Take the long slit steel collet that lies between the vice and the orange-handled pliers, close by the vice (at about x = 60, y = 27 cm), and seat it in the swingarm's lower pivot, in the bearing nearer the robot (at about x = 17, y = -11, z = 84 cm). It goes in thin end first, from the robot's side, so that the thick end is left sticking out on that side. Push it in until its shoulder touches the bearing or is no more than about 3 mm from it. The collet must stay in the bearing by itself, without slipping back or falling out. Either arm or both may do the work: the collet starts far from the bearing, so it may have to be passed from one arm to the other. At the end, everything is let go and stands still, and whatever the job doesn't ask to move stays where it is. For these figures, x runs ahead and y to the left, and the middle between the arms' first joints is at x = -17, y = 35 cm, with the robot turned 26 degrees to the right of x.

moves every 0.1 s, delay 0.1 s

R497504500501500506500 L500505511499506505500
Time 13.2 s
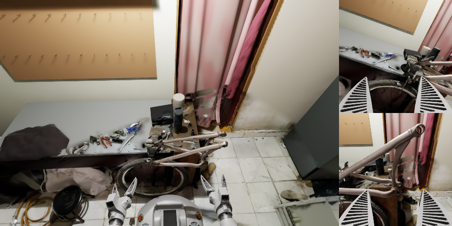C548 R563766354496534594600501504119e547726190 L435769348498537593594469515119e453727186

R495508499501501511500 L501509523497512510496
R496510499501502513491 L504508531497515511490e443549537
R495509500502502513491e503502501 L505506533498516511492e438543542
R496509500502501513491e508503499 L504508532498516513492
R495511499501501513495 L505508532497515512495
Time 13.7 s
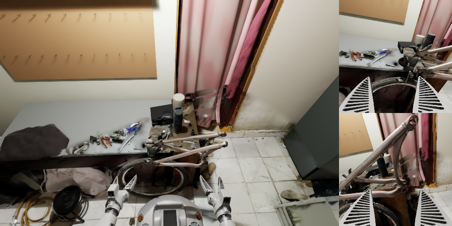C548 R561770353491532594598521502108e545727191 L434774358510544589599486496107e433742199

R494510500501501513493 L502508532497515512492
R495509500502501513495e504504501 L501507532497515513495
R496509500502501513492e508503500 L500508531497515513492
R495510500501501513495 L499509531497515513495
R494509500502501513493 L499510530497515513492
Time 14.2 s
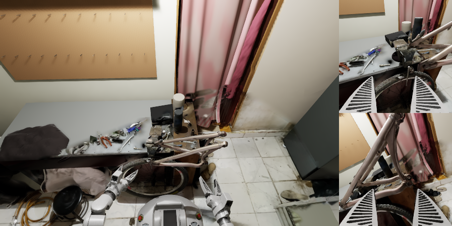C548 R557775352485528595590544501095e547728191 L436780373523554581595505470093e407749224

R495509500502502513495 L498509530497515513495
R495510500502502513492e506504501 L497509531497515513492
R494509500502501513495e510505500 L496507532498514513495
R494510500501501513493 L495506532498514513492
R493509500501501514495 L495506532498515513495e474460552
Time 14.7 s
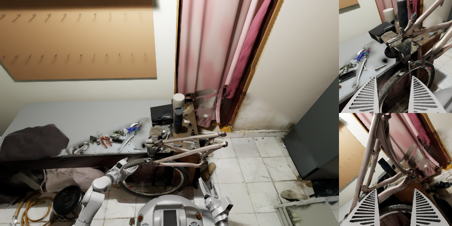C548 R554781352482522596577564500083e547731193 L436787386531565570581520445079e387738248

R493509500502501514492 L493505533498514514492e480458553
R493510500502501513495e504507503 L493504533498514514495
R494510500502501513493e506507503 L492500536499514513492
R494509500502501513495 L491498538499514513495
R494509500501501514492 L491496539500513513492
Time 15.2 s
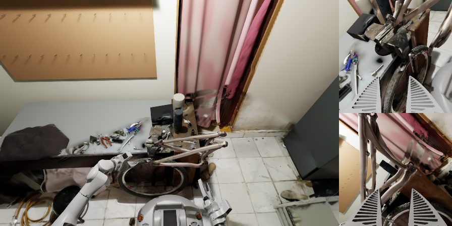C548 R551786351479515597560580500070e547734195 L437796398533577554557530423065e380721274

R494509501501501514495 L492492541500513512495
R492510500501501513493 L496495540500514511492
R492510500502501513495e504508505 L498495541500514511495
R492510500502501514492e506508505 L501499538499514511492
R494510500502501513495 L503501538499514511494
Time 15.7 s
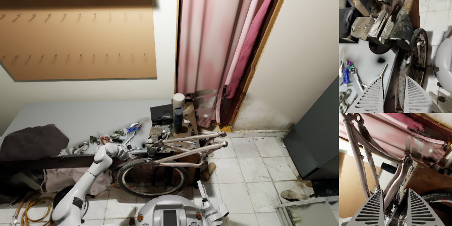C548 R548790351478509597538592500057e547737197 L433801413527587542528534410051e385714297

R494509500502501513492 L504507537499513510490
R494509500501501512495 L505510534498512508493
R495506501501500509500 L506508526499509506500
R495504501501500506495 L507508518500505503495
R496503501500500505495 L505513510500502501495e513493514
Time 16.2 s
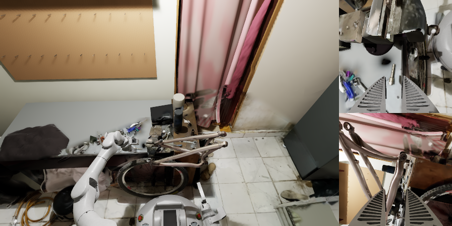C548 R546795350479503598521598501046e547740200 L434807427521592533504533406038e398711316

R497502501500500505500e506502500 L503514507e510494511
R497501500501500504500e507502500 L501506509
R498502500501500503500 L503507506
L503508503500501501500
R499500501500500502500 L502506503
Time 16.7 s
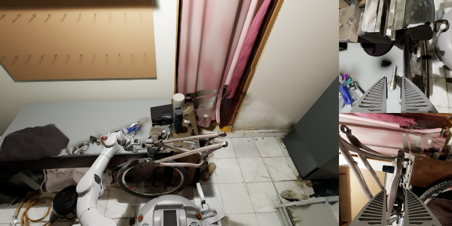C548 R545796350479502598514599501042e548741201 L435813430520592533503533406034e403710321

R498500501 L501504504
R497501500500500502500 L500505503
R497501500 L500505502
R498500501501500503500 L500505502
R498499501 L500504502
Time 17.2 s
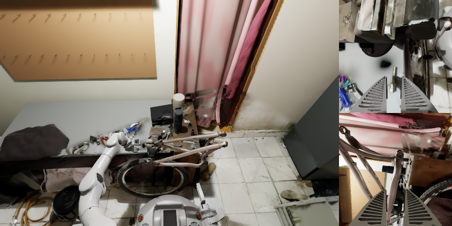C548 R545796350479501598512599501042e548742201 L436816431520592533502533406034e405711322

L500502502e503495504
Le502495503
L497496503
L497498501
L499499501
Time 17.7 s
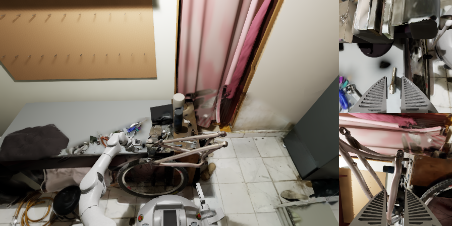C548 R544796350479500598511599502042e548742201 L436817432520592533502533406034e406710323

hold
hold
L499502500500500499500
L499504501501500497500
L499505502501501497500
L498504500
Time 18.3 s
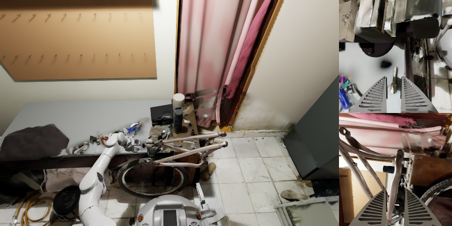C548 R544796350479500598510599502042e548742202 L436818432522592534502534406034e406710323

L500503501501500498492
L501504502501500497492
L499506500500500497500
L501504500
L502503501501500499495
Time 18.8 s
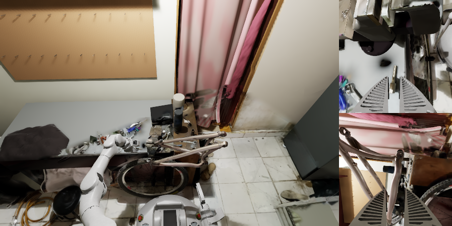C548 R544796350479500598510599502042e548742202 L435820433525591535503535406025e406711323

L503504502501500499495
L503505501
L502504501
L502503501
L503504502
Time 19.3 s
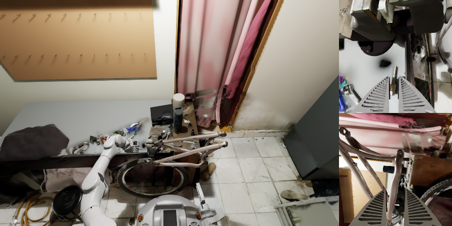C548 R544796350479500598510599502042e548742202 L435822433526590535504536407020e408712324

L503503502500501500495
L502503502500501500495
L501502502
L501502501
hold
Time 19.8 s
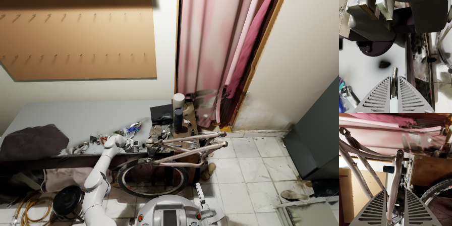C548 R544796350479500598510599502042e548742202 L436823434526590535504535407015e410712325

L501501501
L501502501
L501502501
L500501501
L500501501
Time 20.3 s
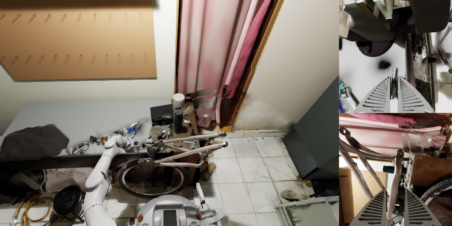C548 R544796350479500598510599502042e548742202 L436824434526590535504535407015e411712326

L501502501
L500500500
hold
hold
hold
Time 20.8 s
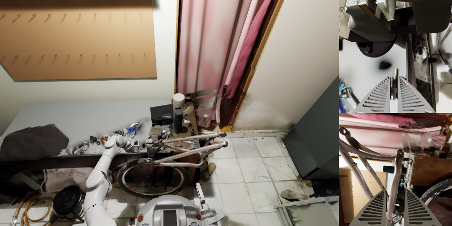C548 R544796350479500598510599502042e548742202 L437824435526590535504536407015e412712326

hold
L499501500500500500485
L500501500500500500485
L500501500500500500492
L500501500500500500492
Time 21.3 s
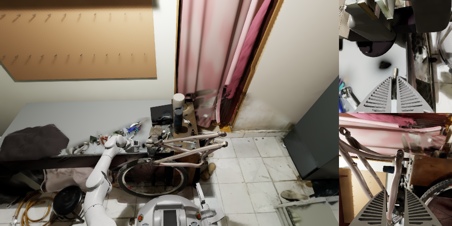C548 R544796350479500598510599502042e548742202 L436824435526590535504536407009e410711325

L500500500500500500492
L496478495
L493456491
L493467495
L495489498
hold
L501498500
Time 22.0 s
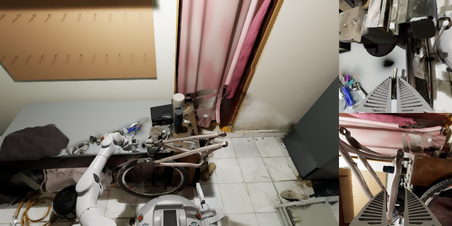C548 R544796350479500598510599502042e548742202 L434813432525590535503536407009e402709321

L502499500
L502499500
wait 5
L501495486497495497492
L501490472494490494492
L497494470494490495492
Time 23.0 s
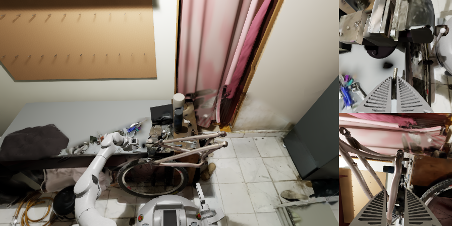C548 R544796350479500598510599502042e548742202 L436811429528590534509533406009e399709318

L496495468494490495492
R500500499 L498493465494489494492
L497495468494490495492
L497496468494490495492
R500500499500500499500 L498493467494488494492
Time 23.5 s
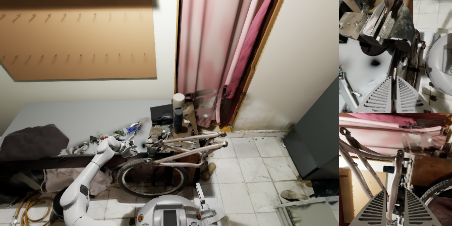C548 R544796350479500598510599502042e548742202 L437806414532589531530522407009e389710306

L497495469494490495492
L497496468494490495492
L498493467494489494492
R501499500 L497497468494490495492
L497498468493490495492
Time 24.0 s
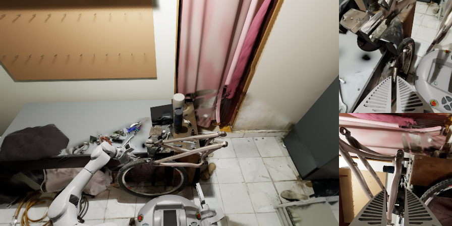C548 R544796350479500598511599502042e548742201 L438800398538588529549508413009e382708295

L500495465493489494492
R501500499 L499497470494490496492
L501501467493490496492
L506497466492488494492
L503502470493491495492
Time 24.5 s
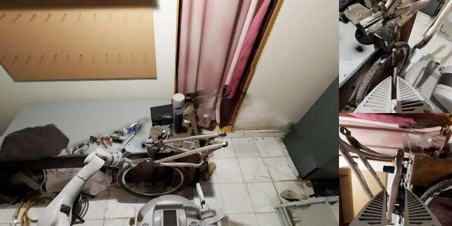C548 R544796350479500598511599502042e548742201 L441794384543586529565493424009e378707284

L507503470493491495492
R500499500500500499500 L513499468492488493492
Re505499498 L512504472493491495492
R500500499e505499498 L516506472493491495492
L523499473493488493492e500511486
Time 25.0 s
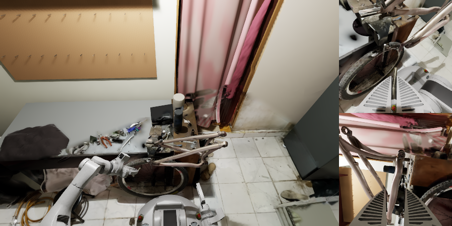C548 R544796350479500598512599502042e548741201 L446792372547584528576478439009e377712275

L517503478494491495492
L516502483494490495492
L525500482493489493492e499503492
L520501486494490495492e497491493
L520502491495490496492
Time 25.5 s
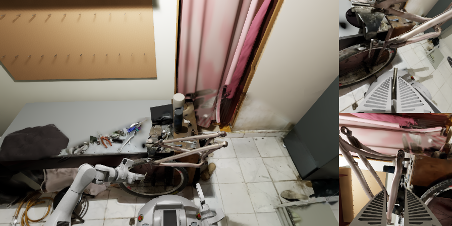C548 R544796350479500598512599502042e549741201 L460790361553580528582461457009e377716270

R501499500 L527502490495490495492
R501499500500500499500 L531502490495490494492e499496498
L533503492495490495492e501503502
R500500499 L533503495495491496492
L536500498496491495492
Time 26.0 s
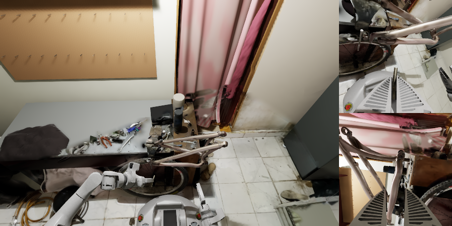C548 R544796350480501598512599502042e549741200 L474791357555578530583451474009e377715269

L525497502498494496492
L526499501498494496492
L532501501497493496492
L539499500496492494492e509515514
L527496503498494496492e504503512
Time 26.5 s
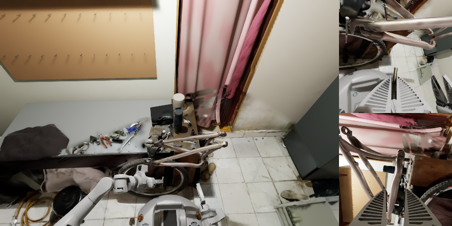C548 R544796350479501598512599502042e549741200 L490793356557576531582444488009e380723273

L524496504499494497492
L530500502497493496492
L538499501496493494492
L527497503498495496492e508507515
L527498503498494496492e508504517
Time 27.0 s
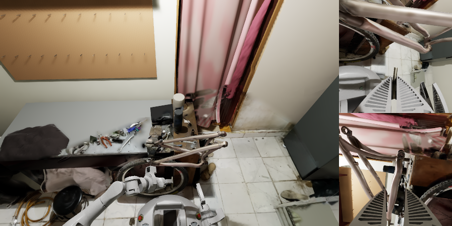C548 R544796350479501598513599502042e549741200 L505793355559574533578437501009e386732279

L529498507499492497492
L536498503498492495492
L528496501498495496492e514511513
L528499500497495496492e515508516
L530497506497492496492
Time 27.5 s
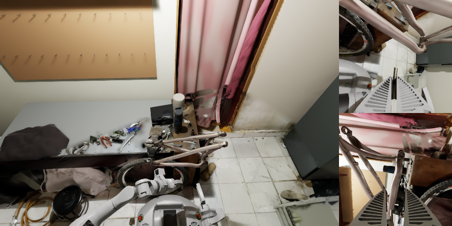C548 R544796350479501598513599502042e549741200 L520794355560572536573433512009e393739285

L535498503497492495492
L527499502498495496492e519511513
L522501500497495497492e514504515
L518499506499495498492
L517499505499496498493
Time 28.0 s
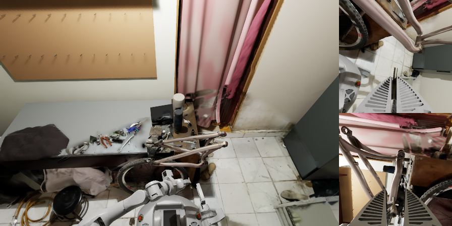C548 R544796350479501598513599502042e549741200 L533794355561570538567429522009e402745291

L515500502498496498492
L512500503499497498493
L509499504500497499493
L507500503e504494514
L506500503500498499493e502491515
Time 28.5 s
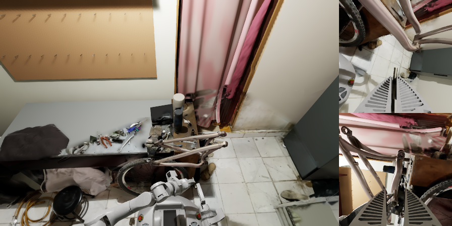C548 R544796350479501598513599502042e549741200 L540795355561569539564428527009e408747295

L503498507
L504499504500498500493
L505500502
L505500501499499499493e502491513
L502501502e499490512
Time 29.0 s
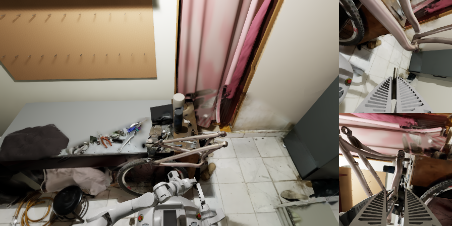C548 R544796350479501598513599502042e549741200 L543795355561568540562427529009e409746299

L498498507
L499499503
hold
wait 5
R499499500500500500488
R498498500500500499488
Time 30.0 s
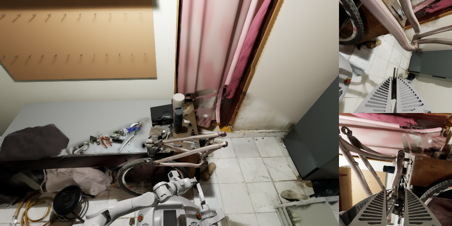C548 R544795350479501598513599502039e549741200 L543794357561568541562427530009e409744301

R498499500500500500465
R500501500500500500471
R500501500500501500485
R500501500500501500485
R500501500500500500485
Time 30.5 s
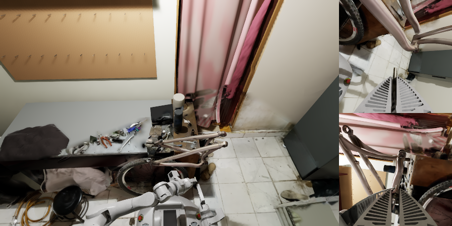C548 R544795350479500598513599502016e549741200 L543794357561568541561427530008e409744302

hold
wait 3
L500500500500500500523
L500500500500500500523
L500500500500500500518
hold
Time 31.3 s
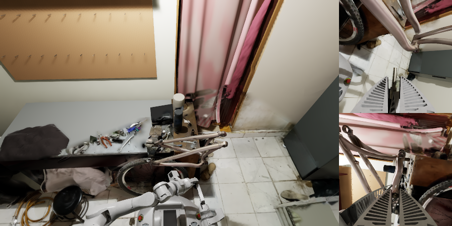C548 R544795349479501598513599502016e549741200 L543794357561568541562427530028e408743301

hold
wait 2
L491490494
L482479488
R512501510500506500490 L480478487
R523503521500511500490 L482482488e481479505
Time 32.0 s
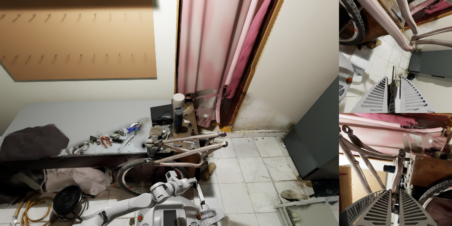C548 R544795350480501598514599502016e548741201 L539789354561568541562427530029e405741300

R519503518500510501490 L488488492e487478510
R517502518500509500490 L488485499
R520503519500510500490e494509511 L488484496
R519502518500509500490e498509511 L488487494
R512502510500505500490 L493493496e493481509
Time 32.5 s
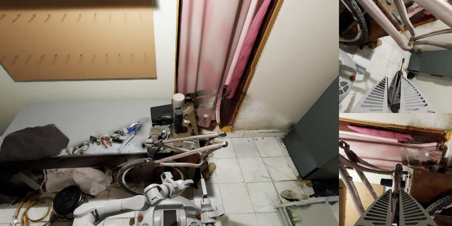C548 R554797360497501600513599500016e542745206 L533783349561568541562427530029e398733301

R509501508500505500490 L494494497e494479512
R510502509500506500490 L493487504
R509502509500505500490e504506505 L494490499
R507502508500504500490e509506503 L495494497
R507501506 L496495498e497484509
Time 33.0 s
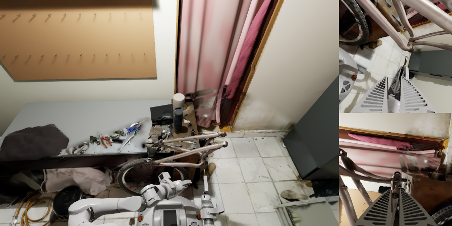C548 R559797364505500600513599499016e541748209 L530780347561568540562427530029e395727303

R506501505500502500490 L497496498e498482511
R506502504500503500490 L497491505
R506502503500503500490 L497494501
R505501503500503500490e504503502 L498496498
R504501504e506503501 L498496498e499487508
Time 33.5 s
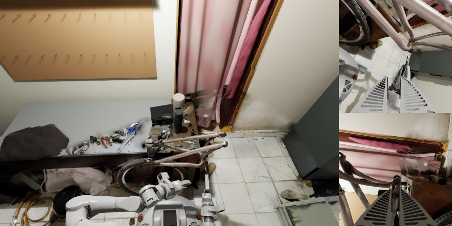C548 R561798367509500600513599499016e542749211 L528778347561568540562427530029e393722305

R503502502 L499497499e500487508
R502502500 L499493505
R502501500 L500497501
hold
hold
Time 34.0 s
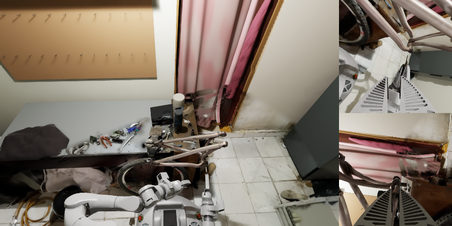C548 R562798368510500600514599499016e544750211 L528778347561568541562427530029e393719307

hold
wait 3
R500500502
R500500505
R500500506
R500500504
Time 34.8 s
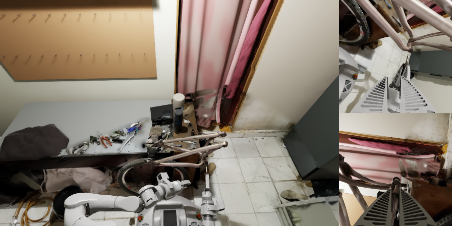C548 R562798369510500599513599499015e544751212 L528777346561568541562427530029e393719307

R500500504
R500500505
R500499506
R500500504e507503501
R500500504e507503501
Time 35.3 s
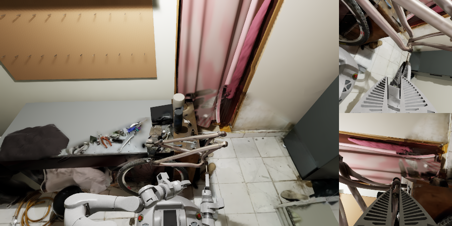C548 R562798371511500599513599499015e544752214 L528777346561568541562427530029e393719307

R501500505
R501500506
R501500504
R501500504
R501501504
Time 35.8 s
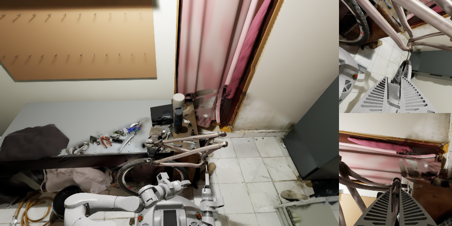C548 R562798373510500599513599499015e546753215 L528777346561568541562427530029e393719307

R501500503
R501500502
hold
hold
hold
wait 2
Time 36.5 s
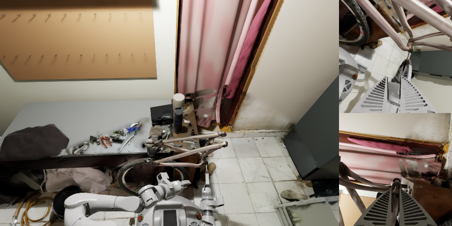C548 R563798375511500599513599499015e546754216 L528777346561568541562427530029e393719307

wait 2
R499500501
R498500502
R498500502
hold
R499500501
hold
R499501501
R499501502
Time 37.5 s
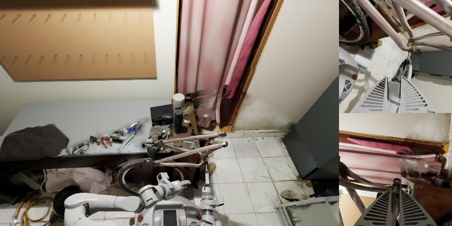C548 R563798375510500599513599499015e546754216 L528777346561568541562427530029e393719307

R499500502
hold
R499500501
R499500502
hold
R500500501
R500500501
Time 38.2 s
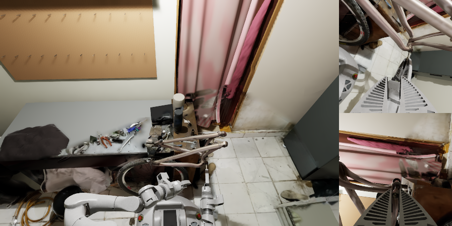C548 R563798376511500599513599499015e545755217 L528777346561568541562427530029e393719307

R500500502
R500500503
R500500503
R500500505
R500500506
R500500504
R500500505
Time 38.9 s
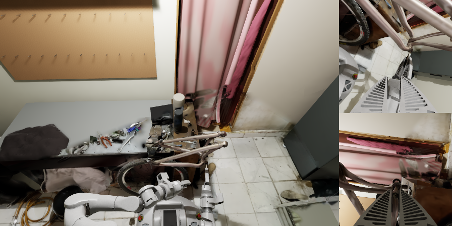C548 R563798378511500599513599498015e545755218 L528777346561568541562427530029e393719307

R501500506
R501500507
R500500505
R500499505
R501499505
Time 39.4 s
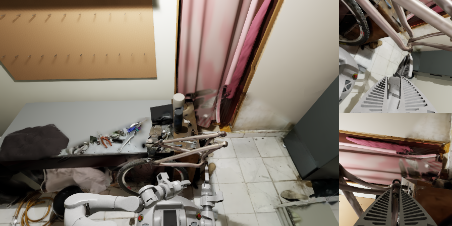C548 R563798381511500599513599498015e546757220 L528777346561568541562427530029e393719307

R501499506
R501499505
R501499505
R501499506
R501499507
